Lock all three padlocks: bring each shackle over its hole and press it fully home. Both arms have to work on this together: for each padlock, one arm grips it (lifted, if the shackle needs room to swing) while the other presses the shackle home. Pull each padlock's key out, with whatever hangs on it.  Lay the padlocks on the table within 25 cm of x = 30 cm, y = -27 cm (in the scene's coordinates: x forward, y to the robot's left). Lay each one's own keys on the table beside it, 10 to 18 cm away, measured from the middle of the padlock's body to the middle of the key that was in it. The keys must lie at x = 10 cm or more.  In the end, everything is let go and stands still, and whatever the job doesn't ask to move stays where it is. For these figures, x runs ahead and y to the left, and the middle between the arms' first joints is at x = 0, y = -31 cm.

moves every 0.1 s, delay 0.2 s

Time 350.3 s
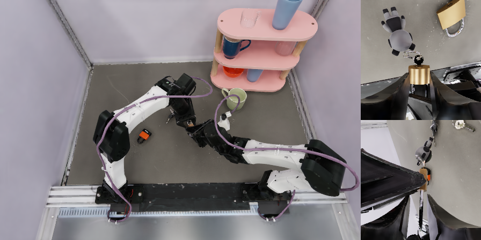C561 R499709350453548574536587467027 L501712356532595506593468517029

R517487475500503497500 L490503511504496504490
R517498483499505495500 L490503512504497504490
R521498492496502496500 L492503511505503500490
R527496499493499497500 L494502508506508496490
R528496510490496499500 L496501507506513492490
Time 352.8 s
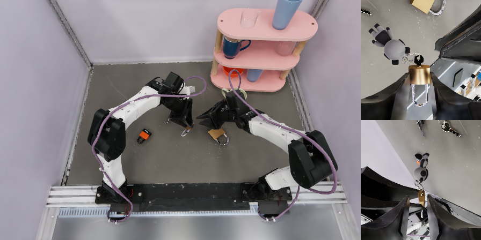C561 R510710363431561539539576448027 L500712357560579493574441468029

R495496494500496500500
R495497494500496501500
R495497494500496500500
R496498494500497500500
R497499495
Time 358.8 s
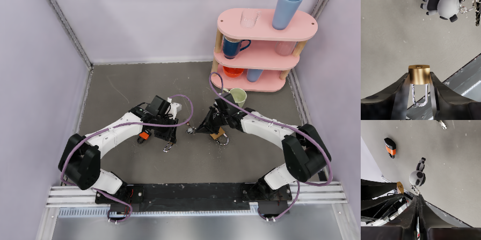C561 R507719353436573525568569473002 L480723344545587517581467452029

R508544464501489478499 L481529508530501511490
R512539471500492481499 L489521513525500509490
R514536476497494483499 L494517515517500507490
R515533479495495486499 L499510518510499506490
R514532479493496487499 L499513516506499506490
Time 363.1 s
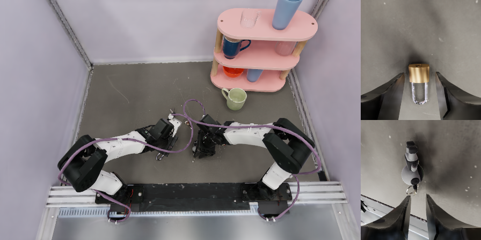C561 R507741333459591510590542490023 L472740344527588540583500444046

R529442511502500502500 L484465497
R541448514 L479467500495500505500
R547459512498499498500 L475469502495500504500
R547468506497497498500 L472473502495500503500
R540474501496495498500 L474480499495502503500
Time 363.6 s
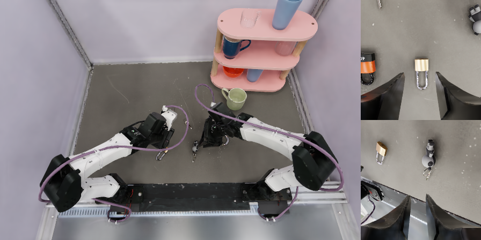C561 R514721340452585519586550491023 L470722347534581548583499444046

R539475502497494499500 L475482499495502503500
R538474504497494500500 L476482501496503503500
R537474504498495501500 L477481502496503502500
R537474504499495501500 L476481503496503501500
R536477503498494501500 L476482503496503501500
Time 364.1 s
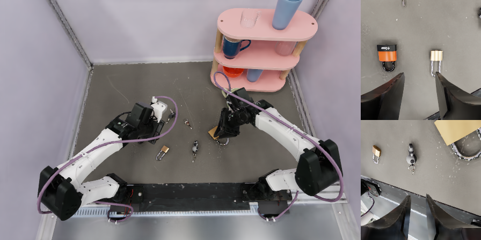C561 R530713346454587518587548489023 L461712349532582548584499445046

R534478503498494501500 L478484502497503500500
R524484500498494501500 L485489500497504500500
R519487497497494502500 L488491499497504500500
R516489496497495502500 L490492499497504500500
R515487498498496502500 L490492501497502499500
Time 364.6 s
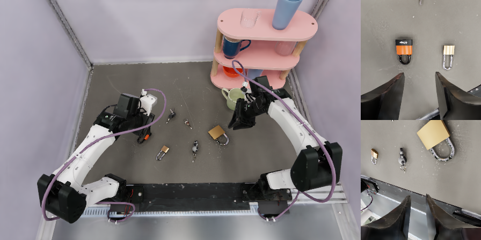C561 R543706352454587519587548490023 L453706352531582547584500446046

R514488500498497502500 L491493501497502499500
R510489498498497502500 L492495500497502499500
R508490498498497503500 L494497500497502499500
R507490498498498503500 L495498500496502499500
R507489498498498503500 L496498500496502499500
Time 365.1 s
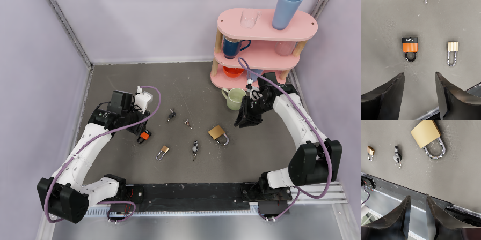C561 R549705353454587517588548492023 L449703353531582547583500445046

R506489499499498503500 L496497501497501499500
R505490498499498503500 L496499500497501499500
R503491497498498503500 L497500500496501499500
R500491496498499503500 L499501499496501499500
R499492496498499503500 L500500500497501499500
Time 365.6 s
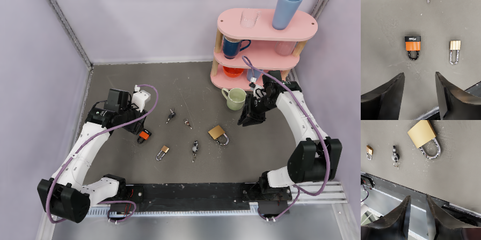C561 R552704354454587516587548493023 L447701354531582547583500444046

R498492496499499503500 L501502499497501499500
R498492496499499503500 L501502499497501499500
R498492496 L501502500497501499500
R498493497
R499495498
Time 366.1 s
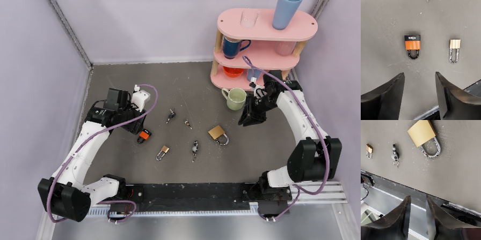C561 R552703354453587515587548493023 L447701354532583545582499443046

R499497498
hold
hold
hold
hold
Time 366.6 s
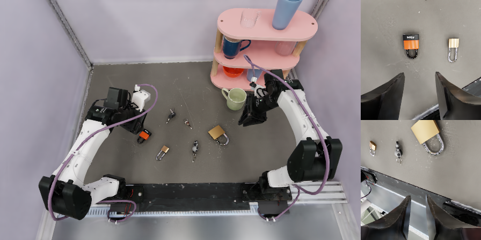C561 R552702353451586514586550493023 L447702353533584544582498443046

hold
hold
hold
hold
hold
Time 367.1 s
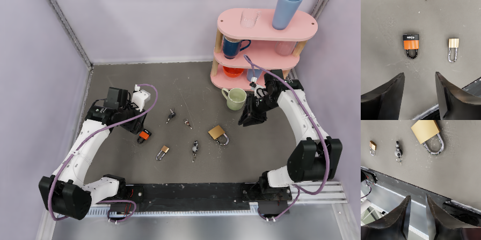C561 R552702353451586514586550493023 L447702353533584544582498443046

hold
hold
hold
hold
hold
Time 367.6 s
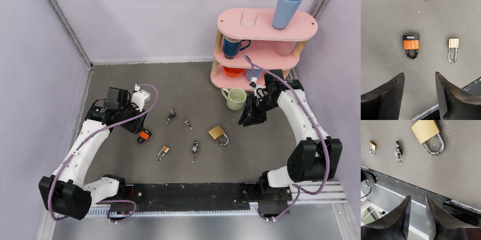C561 R552702353451586514586550493023 L447702353533584544582498443046

hold
hold
hold
hold
hold
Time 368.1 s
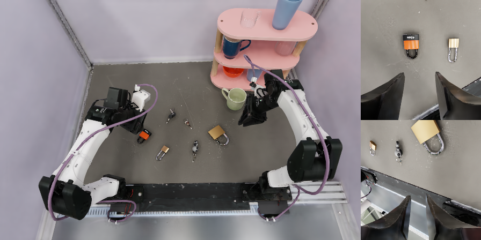C561 R552702353451586514586550493023 L447702353533584544582498443046

done
